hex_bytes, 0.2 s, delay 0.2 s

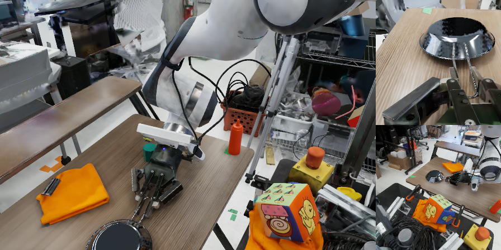R -102 543 463, -35 42 -84, -92 0 38, 22. Camera 563, 0 55 83, 100 0 0

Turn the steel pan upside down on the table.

8048078018087ED812473
